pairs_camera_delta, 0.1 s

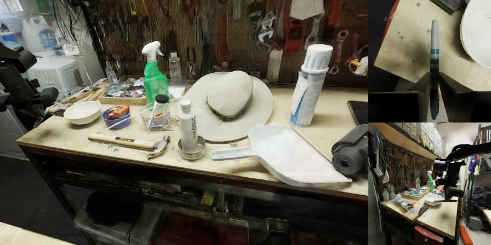R -519 -25 726, 8 71 70, 98 -20 9, 9. Camera 438, -8 -82 -56

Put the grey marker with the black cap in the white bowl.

position x=+15 y=-17 z=+19 rotation rx=+5.2 ry=+0.3 rz=+2.3 grip=-9
